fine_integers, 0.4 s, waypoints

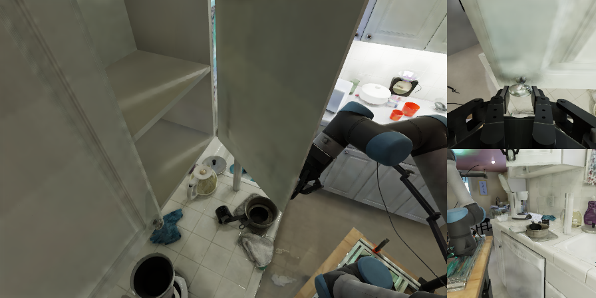R 332 180 520, 8 67 -74, 99 -12 0, 30. Camera 156 572 1096, 54 -44 -72, -63 -77 0
33168,18049,51980,-19078,-16915,-7463,2962

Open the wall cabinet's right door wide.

32914,14931,52081,-18150,-17679,-7086,0
